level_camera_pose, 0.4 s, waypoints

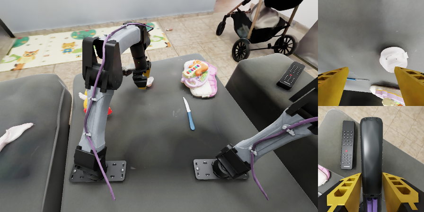R 587 289 324, 33 89 30, 74 -5 -68, 39. L -64 496 507, 15 97 -18, 9 16 98, 93. Camera 570, 1 81 58, 100 -1 0
R647572331533589530574495432039 L484624377515597482509516598093

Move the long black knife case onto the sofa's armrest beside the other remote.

R648586330527592527572499431028 L484624377515597482509517598093
